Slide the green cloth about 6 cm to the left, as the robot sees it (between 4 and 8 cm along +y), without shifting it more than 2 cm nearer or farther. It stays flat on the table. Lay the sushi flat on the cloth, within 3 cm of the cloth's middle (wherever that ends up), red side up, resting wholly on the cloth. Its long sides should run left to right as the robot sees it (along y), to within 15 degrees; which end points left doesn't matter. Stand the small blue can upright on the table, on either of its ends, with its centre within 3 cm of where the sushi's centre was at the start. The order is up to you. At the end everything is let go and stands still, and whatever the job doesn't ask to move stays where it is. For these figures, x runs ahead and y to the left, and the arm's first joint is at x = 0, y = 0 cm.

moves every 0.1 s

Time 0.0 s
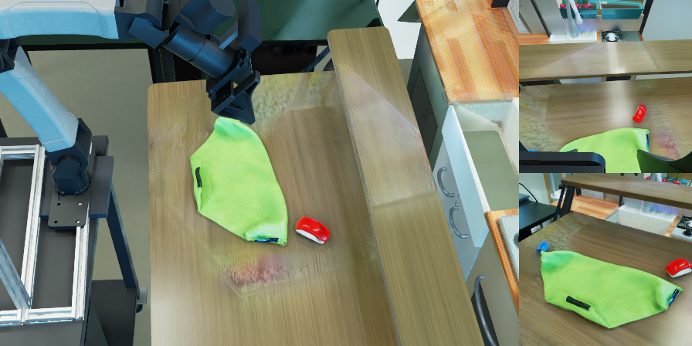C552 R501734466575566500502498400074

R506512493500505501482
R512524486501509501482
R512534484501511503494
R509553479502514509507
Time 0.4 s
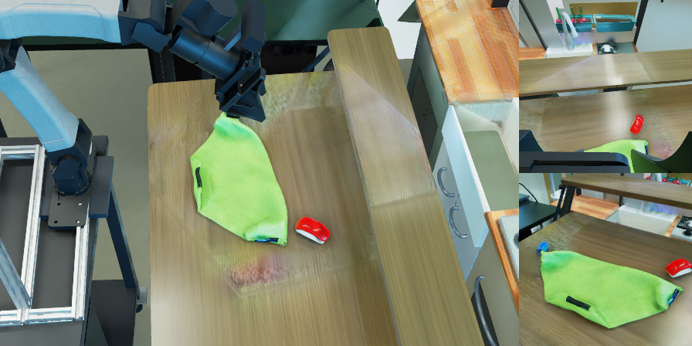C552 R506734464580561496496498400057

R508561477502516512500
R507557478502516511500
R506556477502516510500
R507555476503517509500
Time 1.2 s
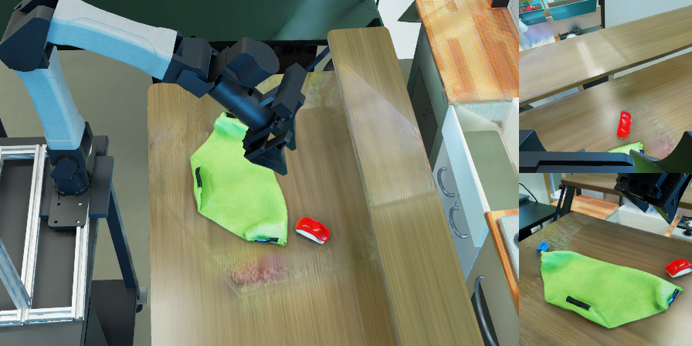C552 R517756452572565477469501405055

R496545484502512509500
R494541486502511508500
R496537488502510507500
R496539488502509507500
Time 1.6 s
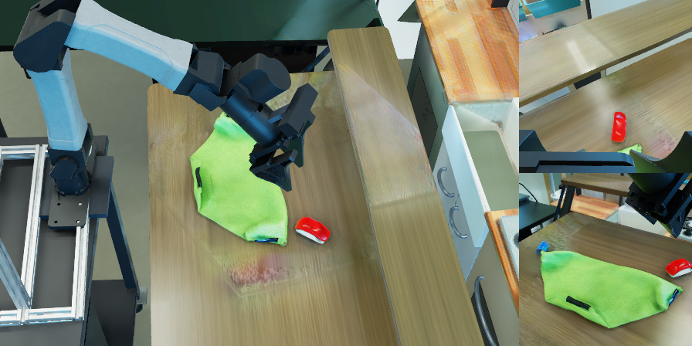C552 R519762448568567472460501408055

R494538489502508508500
R493532490501507507500
R493530491501507506500
R494528492501506506500
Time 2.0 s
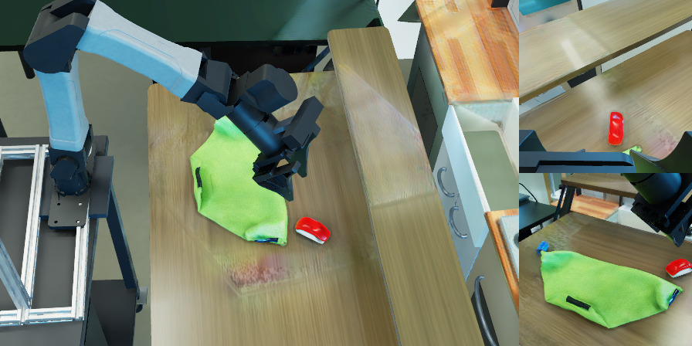C552 R521766446566568469456501410055

R493529492501506506500
R494529492501506506500
R494526493501505506500
R492524494501504506500
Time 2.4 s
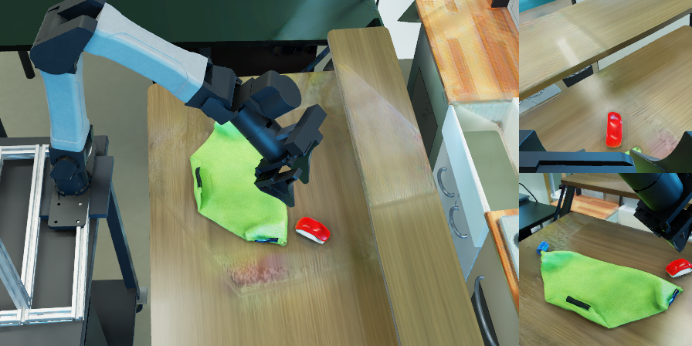C552 R521769445565569467454501411055

R492521495501504505500
R492519496501503505500
R492519496501503505500
R492519496501503505500
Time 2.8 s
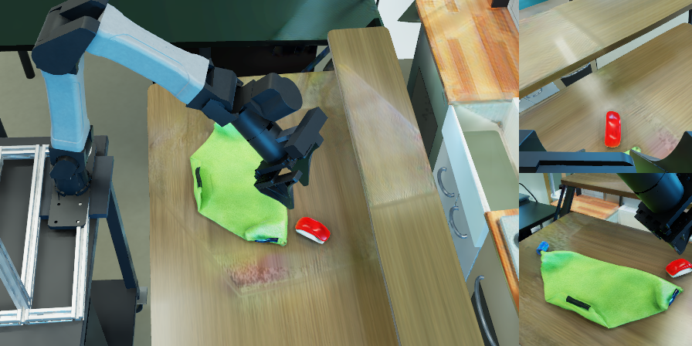C552 R521770444563570466452501412055

R493516497501502504500
R493512499501501503500
R495508500
R497505500
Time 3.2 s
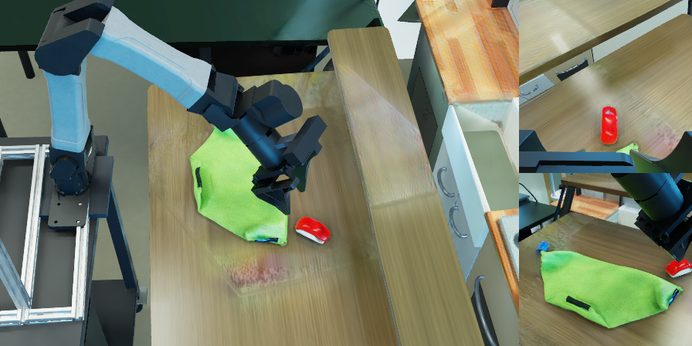C552 R519773444561572466451500413055

R499503500
R499502500
hold
hold
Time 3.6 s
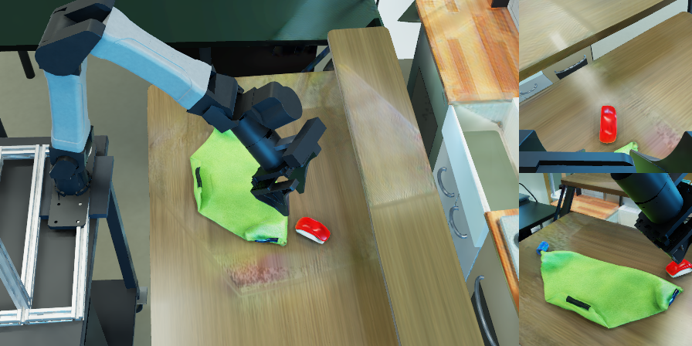C552 R519774444560572466451500413055

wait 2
R507509496500501500500
R513517492
R513519491500502501500
R513515492
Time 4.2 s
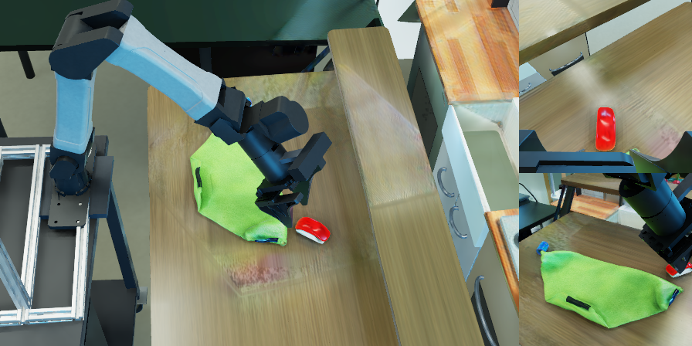C552 R521781441558573465449499414055

R515506494
R517501494500501497500
R516499494
R516496496499501497500
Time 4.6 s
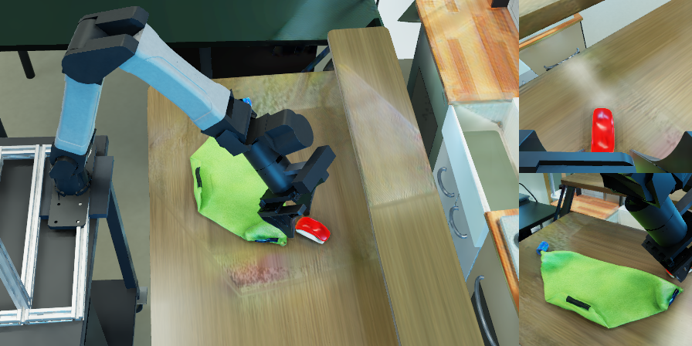C552 R522786440556575464448498415055

R517493497499500496500
R517492497499500495500
R517493497499500495500
R515495497499500496500
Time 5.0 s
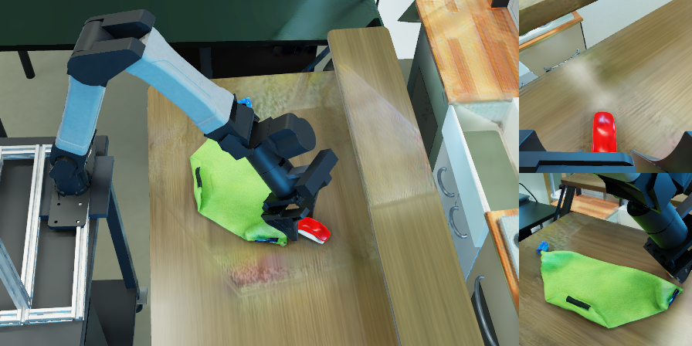C552 R523788439557574464448499415055

R513494497499500497500
R512492497499500497500
R512492497500500497500
R512492497
R512492497
R511492498
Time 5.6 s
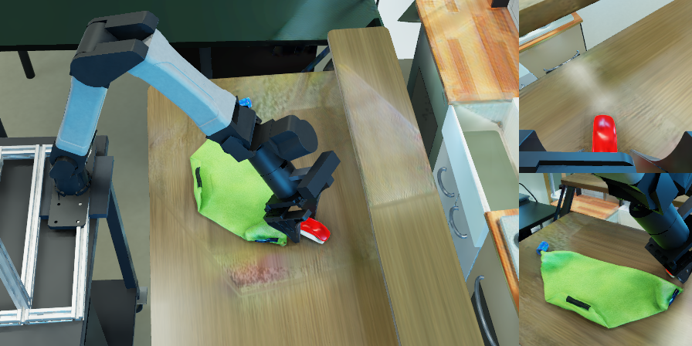C552 R524789439557574464448499415055

R509492499
R507493500
R505495500
R502497501
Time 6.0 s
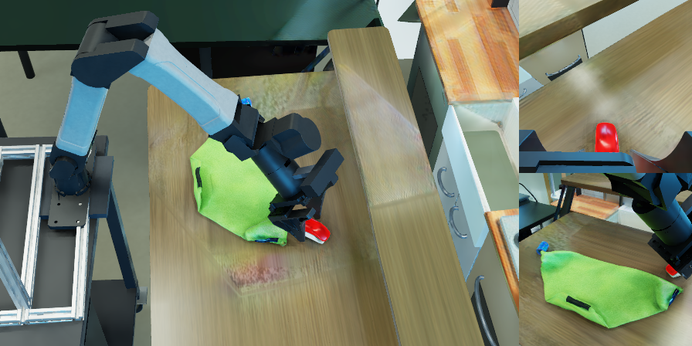C552 R527787438559572464447500415055

hold
hold
R500500501500500500493
R500500500500500500493
R500500500500500500487
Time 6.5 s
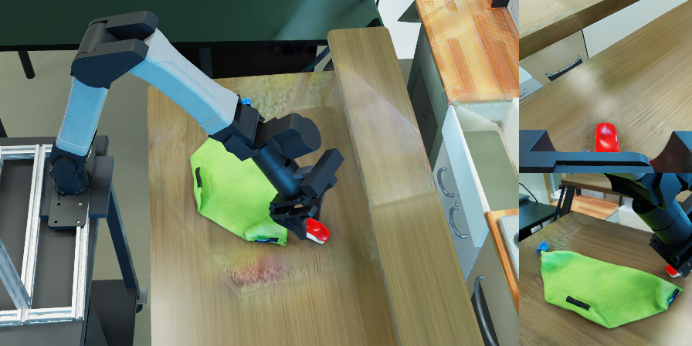C552 R527787438559572464447500415043

R500499501500500500487
R500499500500500500487
R500500500500500500487
R500500501500500500487
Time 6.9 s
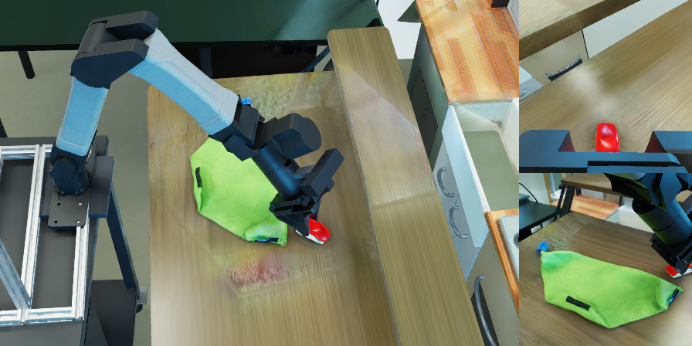C552 R527787438559572464448500415025

R500500500500500500487
R500500500500500500487
R500500501500500500493
R500500501500500500493
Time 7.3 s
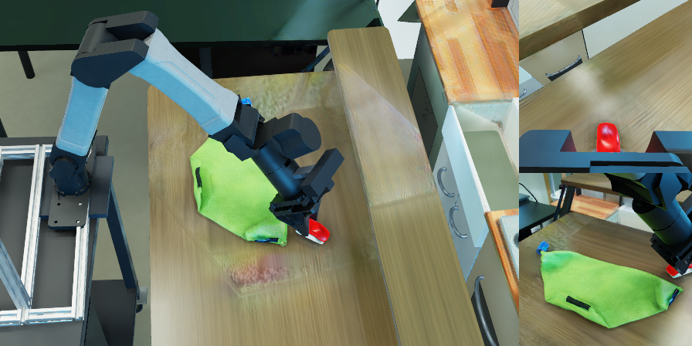C552 R527787438559572464448500415024

R500500501500500500493
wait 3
R494478506500492500490
R488457511500485500490
R486449515499478499490
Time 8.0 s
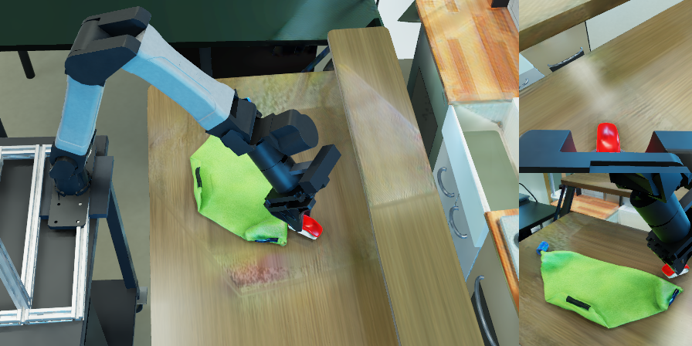C552 R523783441558575469453499412024

R492446515499474494490
R490461514499471495490
R485478513499470498490
R482489514499469500490
